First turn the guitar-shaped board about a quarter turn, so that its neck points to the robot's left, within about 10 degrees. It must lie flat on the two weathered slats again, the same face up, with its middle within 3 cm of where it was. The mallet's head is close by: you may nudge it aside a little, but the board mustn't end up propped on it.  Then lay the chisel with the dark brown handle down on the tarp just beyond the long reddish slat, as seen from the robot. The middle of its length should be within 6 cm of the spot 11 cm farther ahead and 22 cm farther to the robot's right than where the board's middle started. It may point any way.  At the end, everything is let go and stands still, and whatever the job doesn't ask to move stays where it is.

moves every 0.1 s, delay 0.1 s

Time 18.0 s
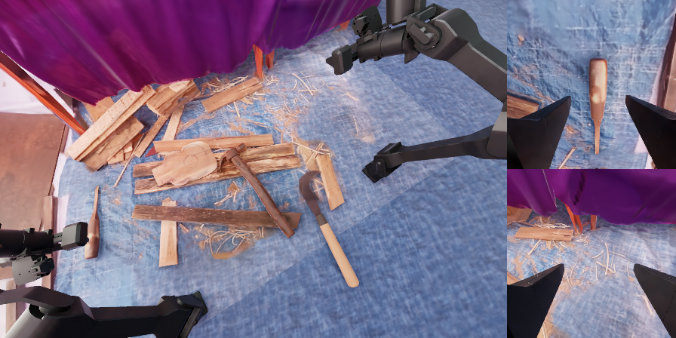C569 R566602386459566564583497556086 L368648250502600499404502474065

L500503499
L499504500
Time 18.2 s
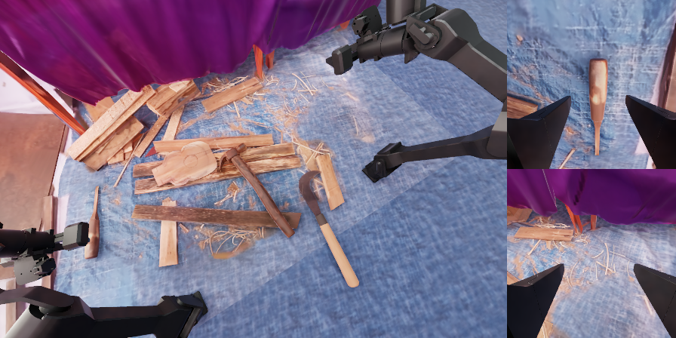C569 R566602386459566564583497556086 L368649250503600499404502474065

L499505499
L499505499500499500500
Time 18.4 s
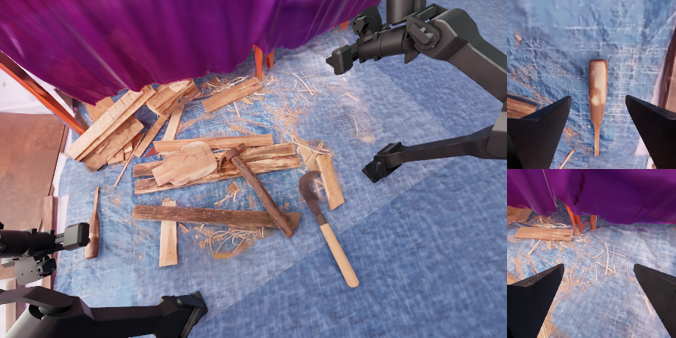C569 R566602386459566564583497556086 L368650250502600499404502473065

L499504500
L500504500
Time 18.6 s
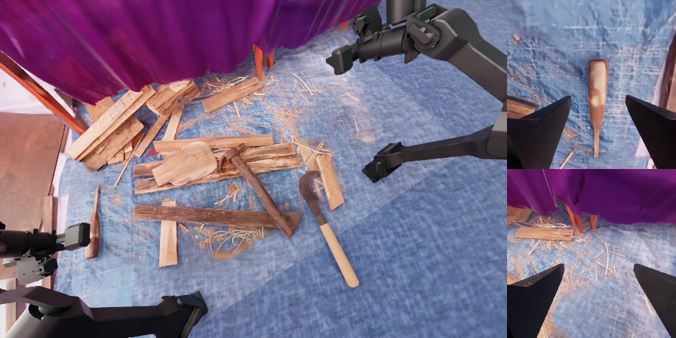C569 R566602386459566564583497556086 L367651250502600499404502473065

L500505500
L500505500
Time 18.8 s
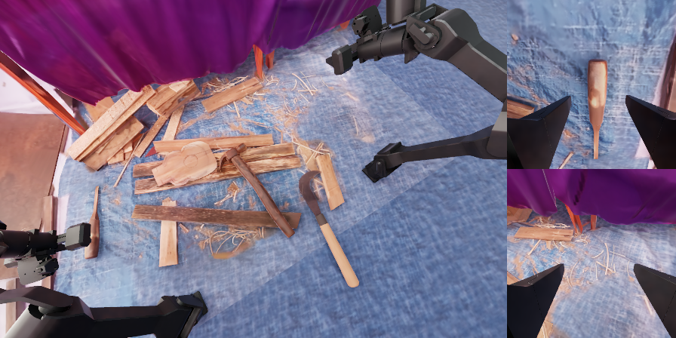C569 R566602386459566564583497556086 L367651250502600499404502473065

L499504499
L500504499
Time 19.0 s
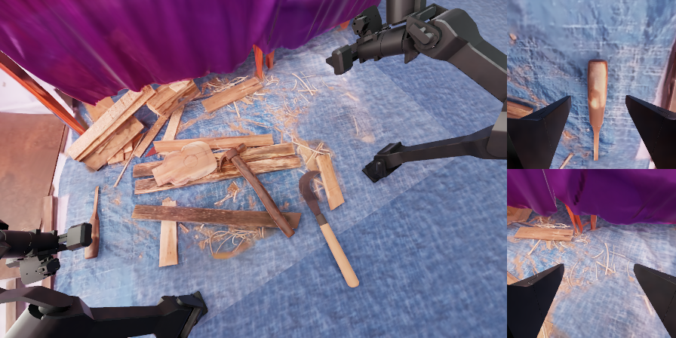C569 R566602386459566564583497556086 L367652250502600499404502473065

L499504500
L499505500
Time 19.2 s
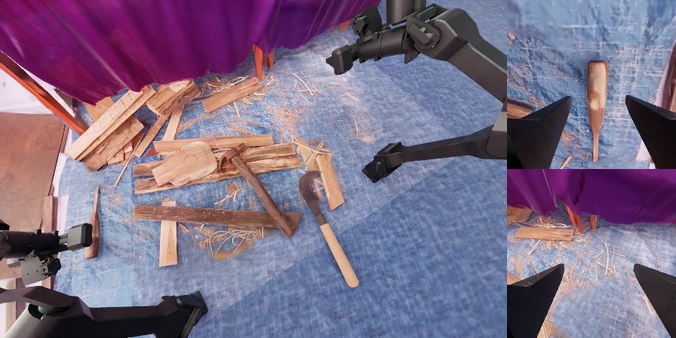C569 R566602386459566564583497556086 L367653250502600499404502473065

L499505500
L500505499
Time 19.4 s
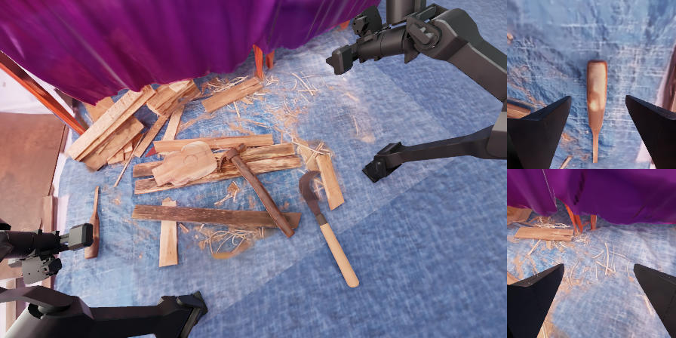C569 R566602386459566564583497556086 L367654250502600499404502473065

L500504500
L500504500
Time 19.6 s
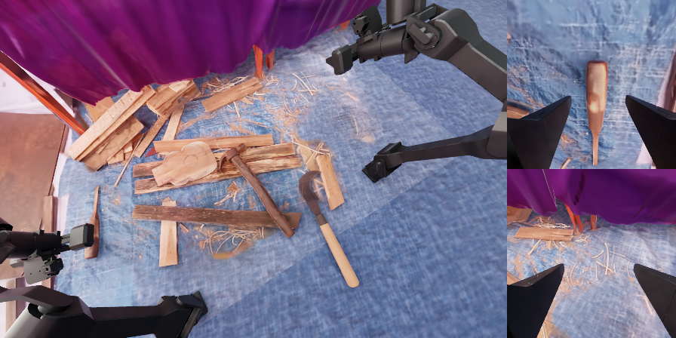C569 R566602386459566564583497556086 L367654250502600499404502473065

L500504500
L500505500
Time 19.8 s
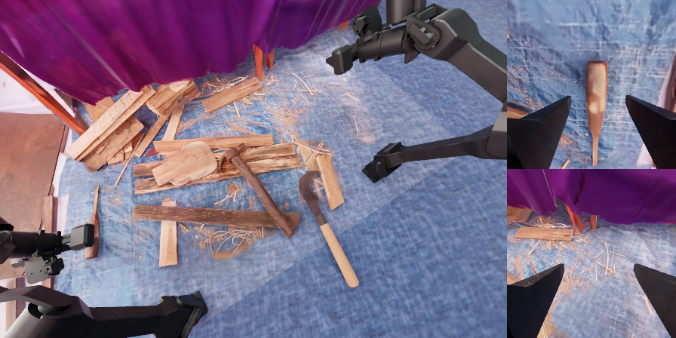C569 R566602386459566564583497556086 L367655250502600499404502473065

L500506500
L500504500
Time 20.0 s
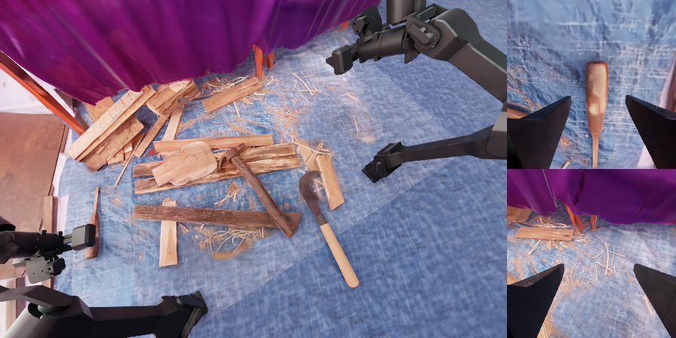C569 R566602386459566564583497556086 L367656250502600499404502473065

L500503500
L501504500
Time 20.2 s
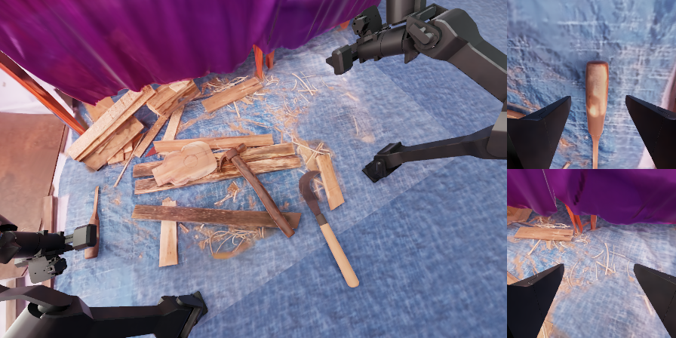C569 R566602386459566564583497556086 L367657250502600499404502473065

L500505500
L500505501
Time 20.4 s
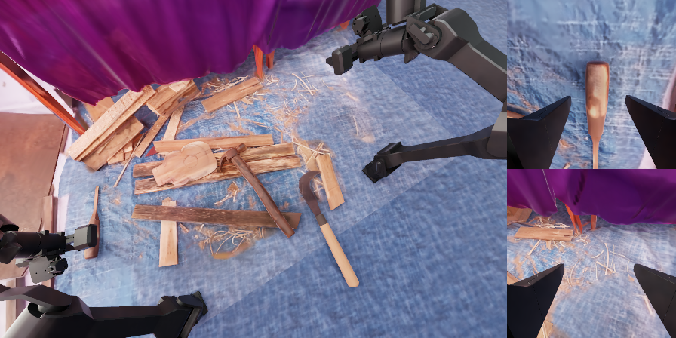C569 R566602386459566564583497556086 L367657249502600499404502473065

L500504500
L500504500
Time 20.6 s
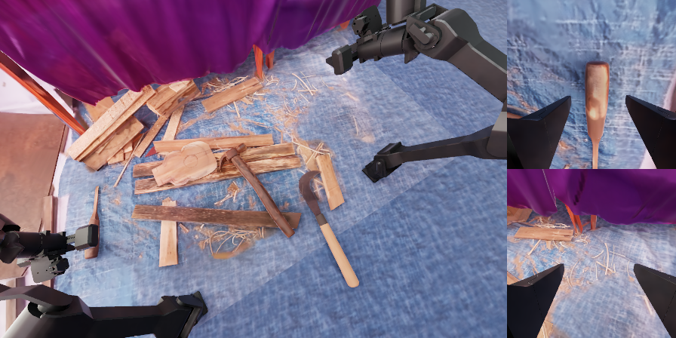C569 R566602386459566564583497556086 L367658249502600499404502473065

L500505500
L501505500
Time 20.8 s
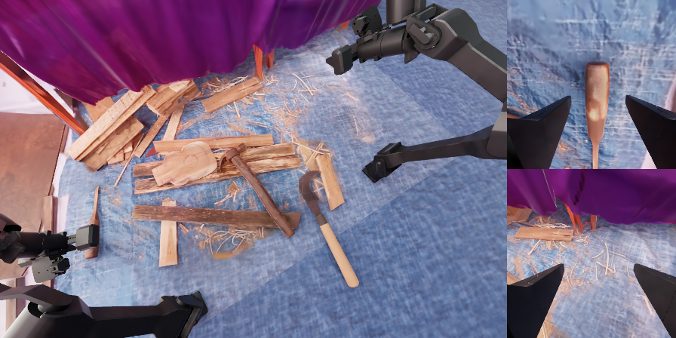C569 R566602386459566564583497556086 L367659249502600499404502473065

L501505500
L500504500
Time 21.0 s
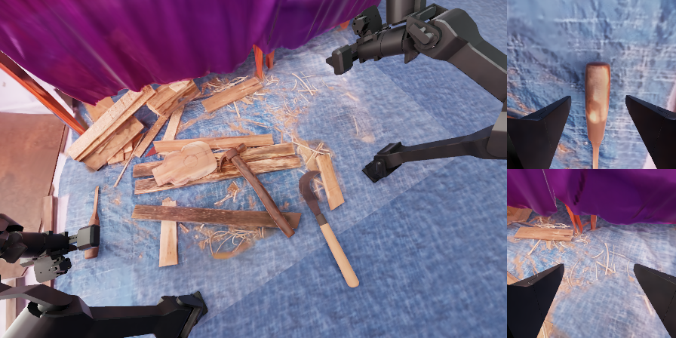C569 R566602386459566564583497556086 L367660249502600499404502473065

L499504501
L500505501
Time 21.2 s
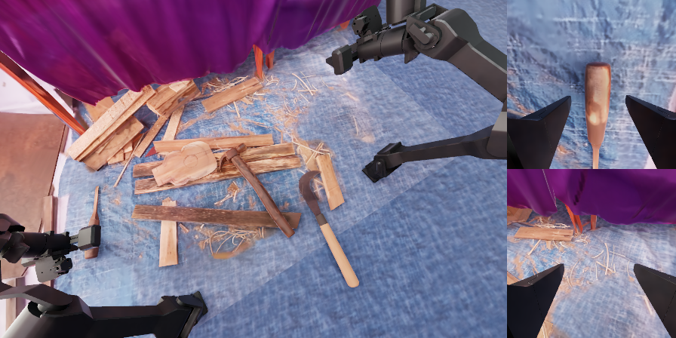C569 R566602386459566564583497556086 L367661249502600499404502473065

L500505500
L500505500
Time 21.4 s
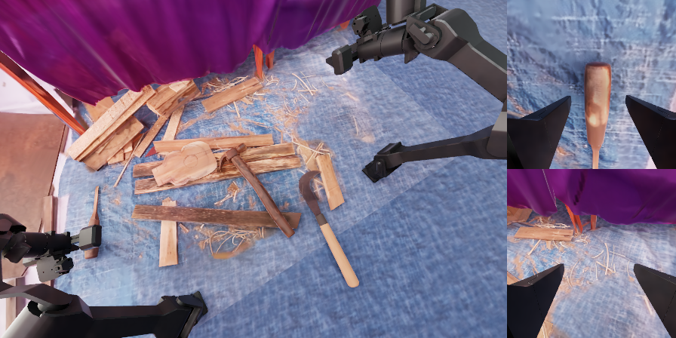C569 R566602386459566564583497556086 L367661249502600499404502473065

L500504500
L500503501
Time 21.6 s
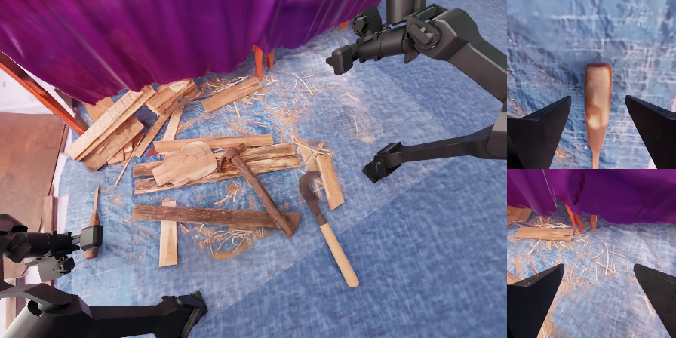C569 R566602386459566564583497556086 L367662249502600499404502473065

L500503500
L500505500
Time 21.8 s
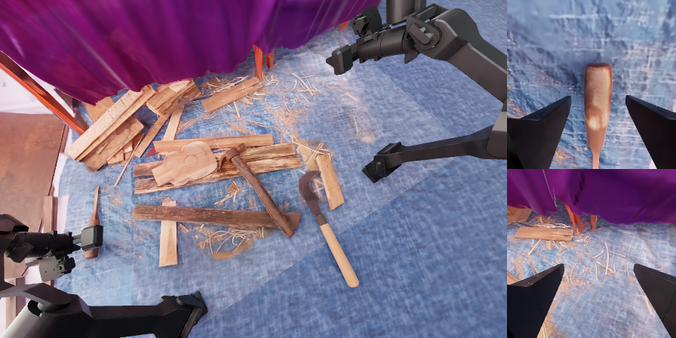C569 R566602386459566564583497556086 L367663249502600499404502473065

L500506500
L500504500
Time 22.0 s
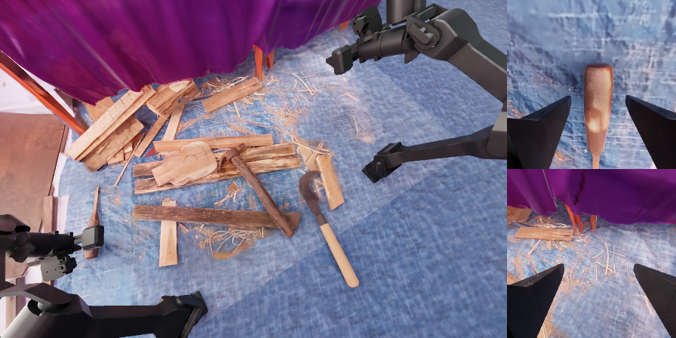C569 R566602386459566564583497556086 L367664249502600499404502473065

L500504500
L500504500
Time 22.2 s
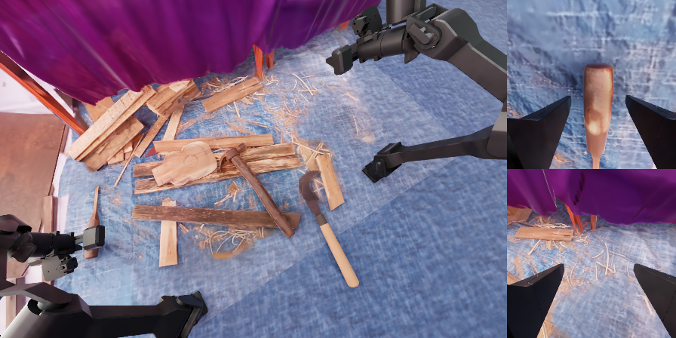C569 R566602386459566564583497556086 L367664249502600499404502473065

L501504500
L501504500
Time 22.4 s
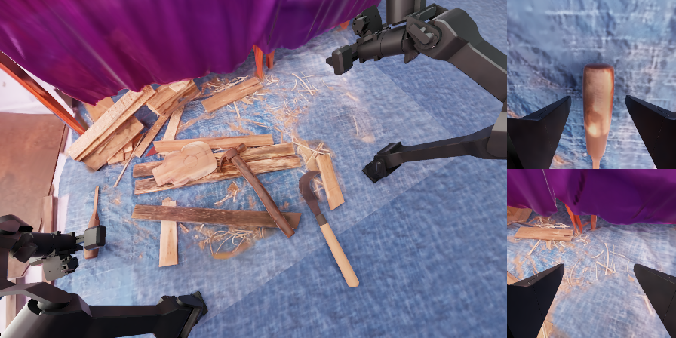C569 R566602386459566564583497556086 L367665249502600499404502473065

L500505500
L500503501
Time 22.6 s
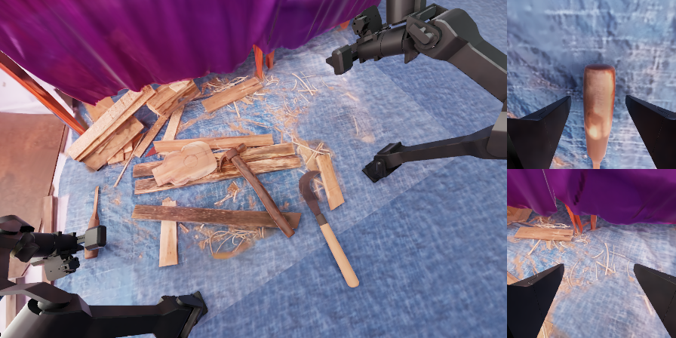C569 R566602386459566564583497556086 L367666249502600499404502473065

L500504500
L500505500
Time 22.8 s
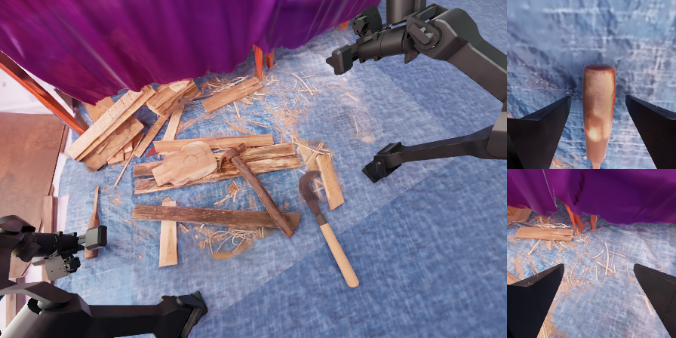C569 R566602386459566564583497556086 L367666249502600499404502473065

L500504500
L501503501
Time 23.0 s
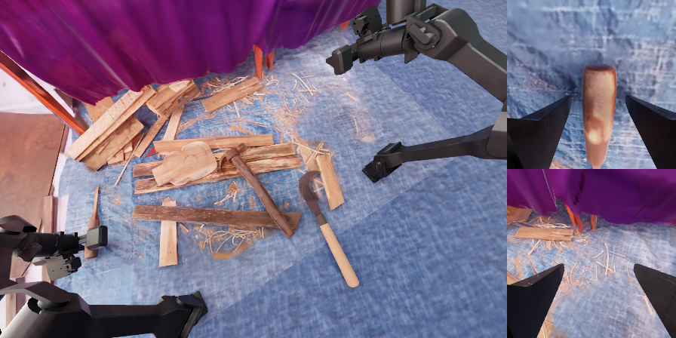C569 R566602386459566564583497556086 L367667249502600499404502473065

L501504500
L500504500
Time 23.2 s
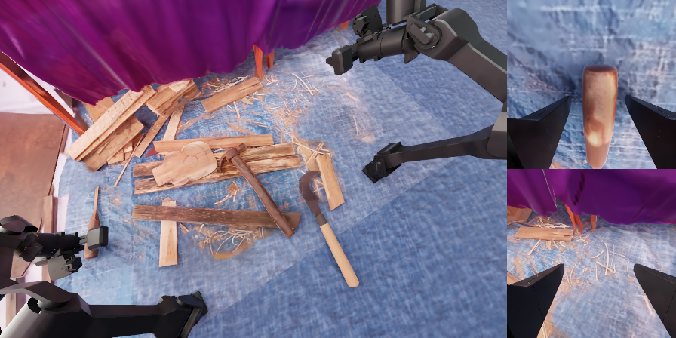C569 R566602386459566564583497556086 L367668249502600499404502473065

L500504500
L500500500
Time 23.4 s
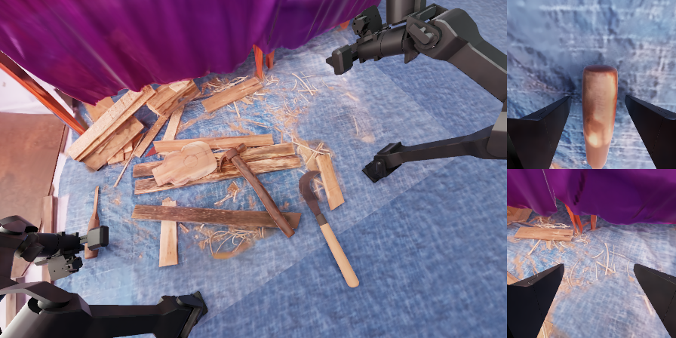C569 R566602386459566564583497556086 L367668249502600499404502473065

L500500500
hold
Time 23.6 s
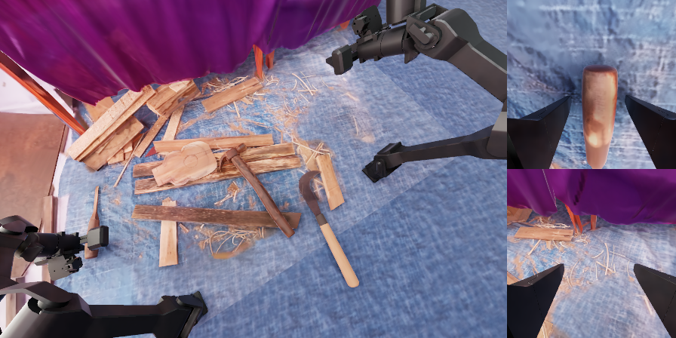C569 R566602386459566564583497556086 L367668249502600499404502473065

hold
hold
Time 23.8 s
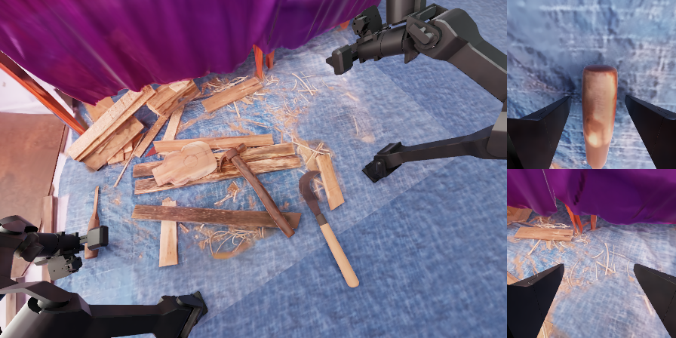C569 R566602386459566564583497556086 L367668249502600499404502473065

L500500500500499500460
L500500500500499500460
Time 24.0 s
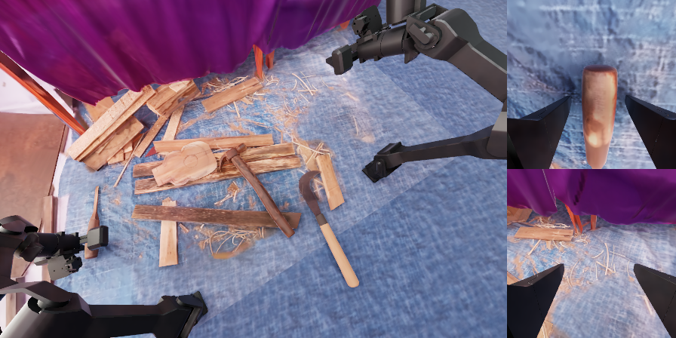C569 R566602386459566564583497556086 L367668249502600499404502472058

L500494500500500500460
L500488500500500500469
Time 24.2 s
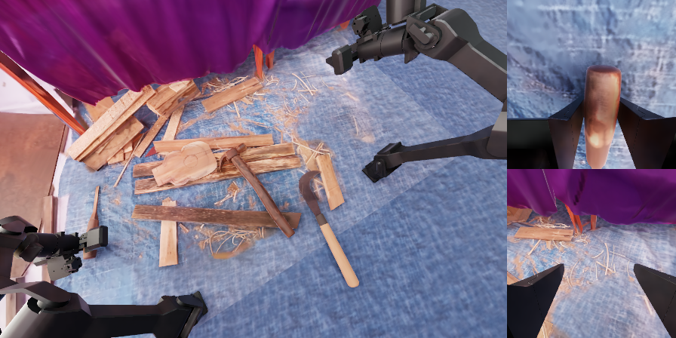C569 R566602386459566564583497556086 L367668249502600499404502472032

L500471501500500501471
L500458500500500501471
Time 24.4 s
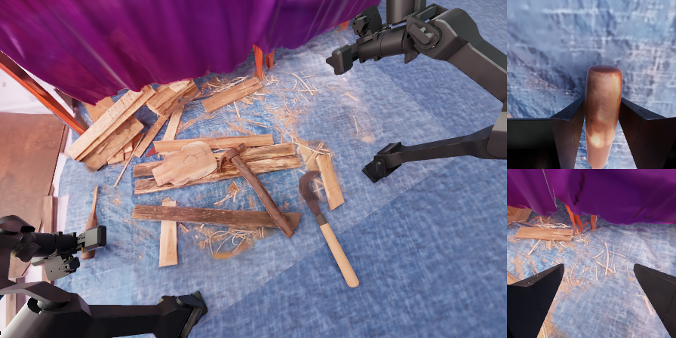C569 R566602386459566564583497556086 L367665249502600498404502472030

L499450501501500500472
L500449500
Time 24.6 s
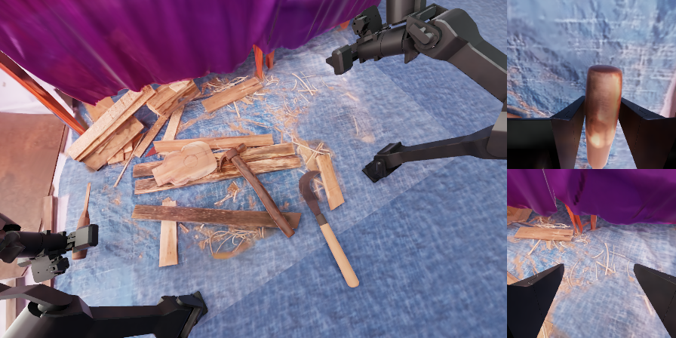C569 R566602386459566564583497556086 L367656250502600499404502472030

L500469500
L500489500
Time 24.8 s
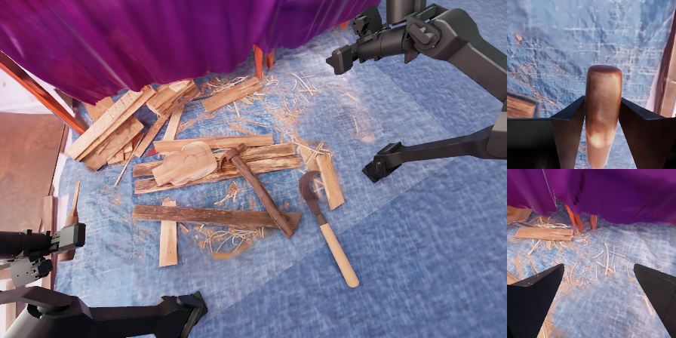C569 R566602386459566564583497556086 L367647249503600499404503472030

hold
hold
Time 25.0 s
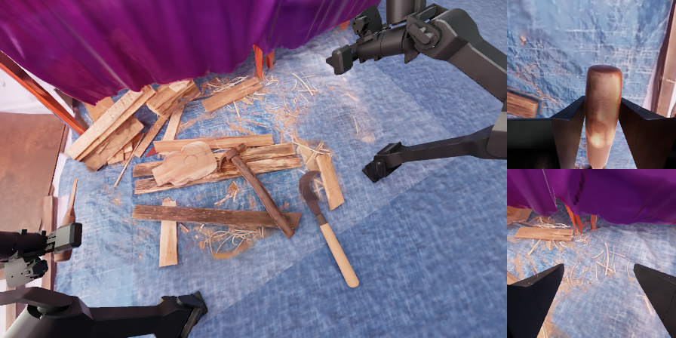C569 R566602386459566564583497556086 L367646249503600499404503472030

hold
L500500504500501502490
L500501517500506503490
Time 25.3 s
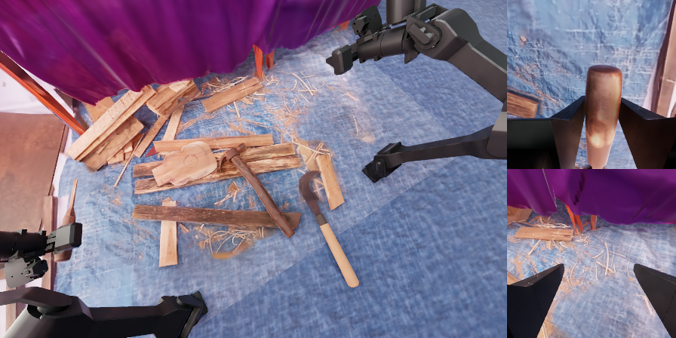C569 R566602386459566564583497556086 L367646250503600499404502472030

L501503535501513505490
L504505552502520507490
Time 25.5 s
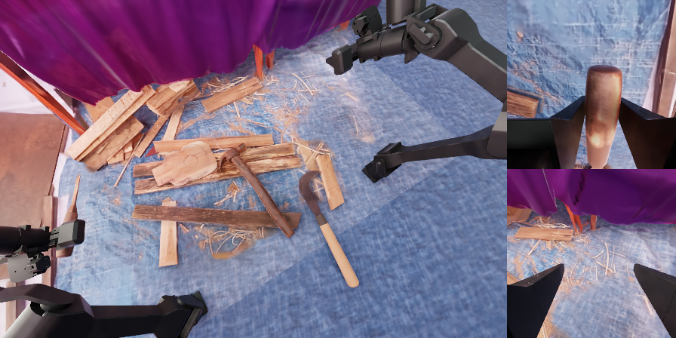C569 R566602386459566564583497556086 L367646254500600499403500477030

L509505567502525509490
L517506580503530511490
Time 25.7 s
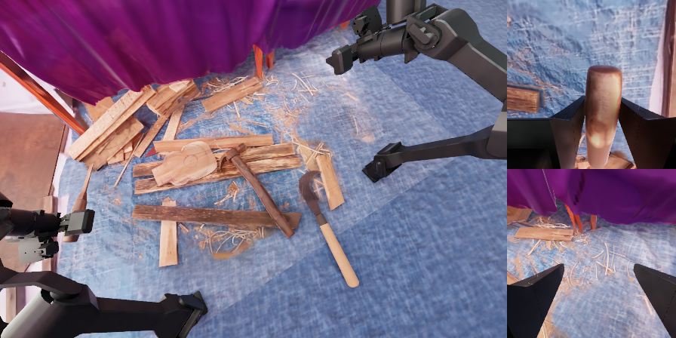C569 R566602386459566564583497556086 L368648265495600501400495493030

L528506590504533512490
L541506597505535513490
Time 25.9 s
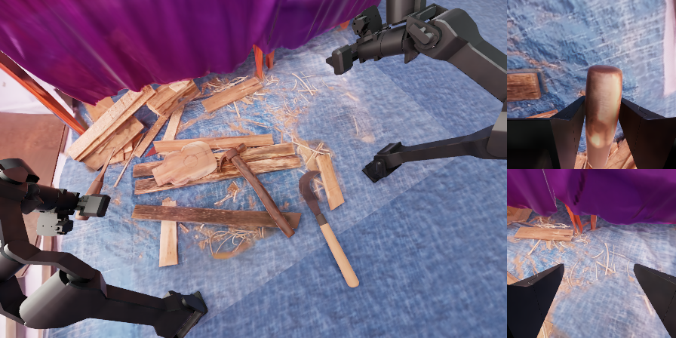C569 R566602386459566564583497556086 L372649282488599505402488514030

L556505600506537513490
L569504598507537513490
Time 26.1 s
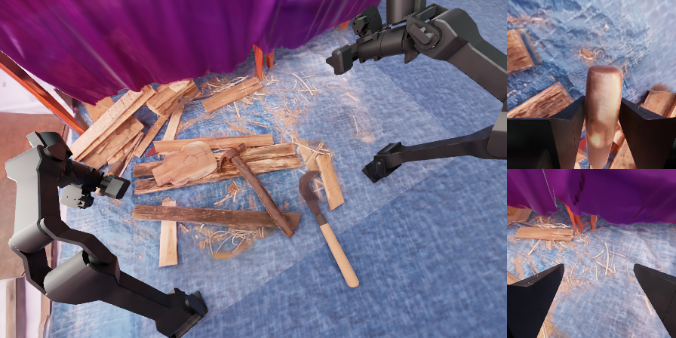C569 R566602386459566564583497556086 L382651302482598513410479537030

L580503592508536513490
L589502582509535512490
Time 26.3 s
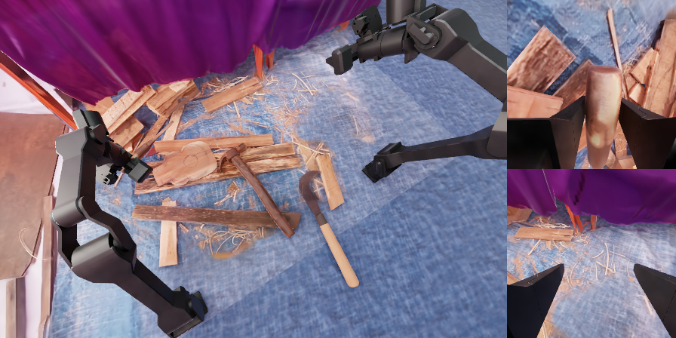C569 R566602386459566564583497556086 L396652321479595523425469558030

L594501571509533511490
L593500558508529509490
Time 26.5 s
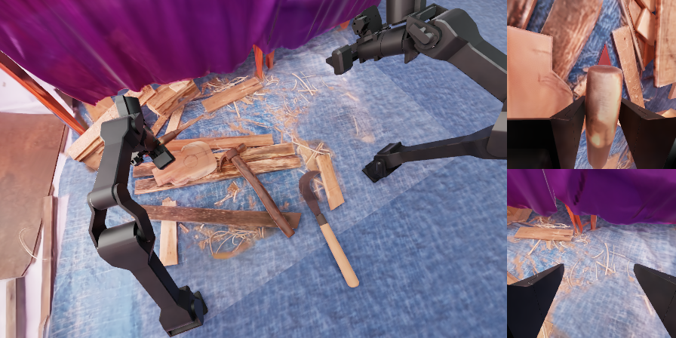C569 R566602386459566564583497556086 L415653337479591534444460572030

L586500544507525508490
L573499532507520506490
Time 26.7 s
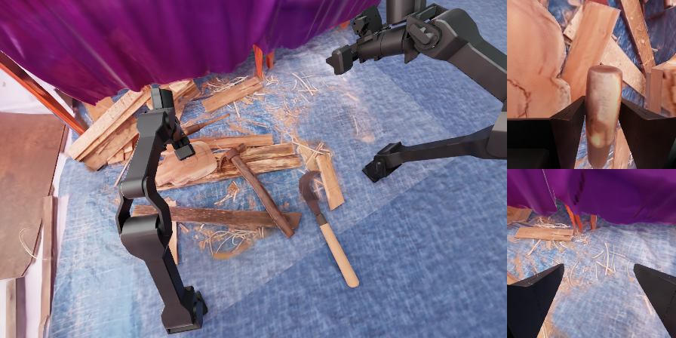C569 R566602386459566564583497556086 L434653348481588543462453579030

L556499521505515505490
L532499511503509503490
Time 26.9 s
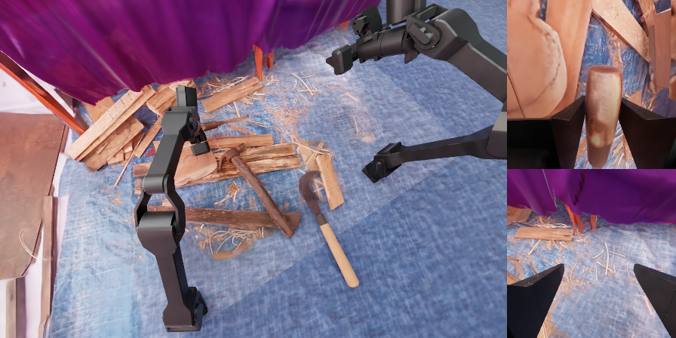C569 R566602386459566564583497556086 L448654353484586549475448582030

L512500504501503501490
hold
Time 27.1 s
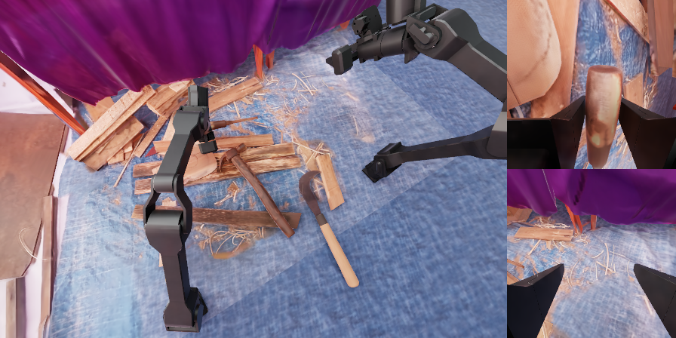C569 R566602386459566564583497556086 L453653355485584551480447582030

hold
hold
